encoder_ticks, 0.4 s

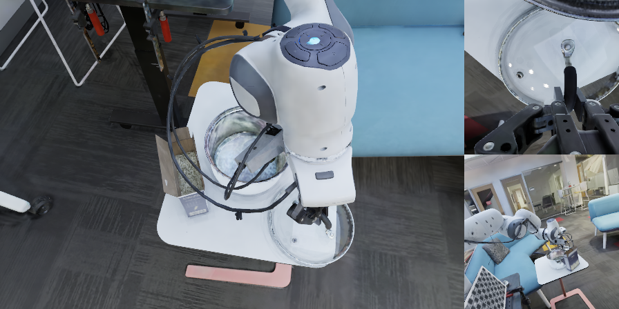R joints 28 80 14 -56 -15 154 -11, 655 503 62, 22 25 -94, -78 63 -1, 13. Camera 817 361 591, -45 -5 -89, -11 99 0
2367,2959,2208,1406,1876,3799,1924,13

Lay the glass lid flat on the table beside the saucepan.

2366,2963,2211,1413,1889,3795,1907,0
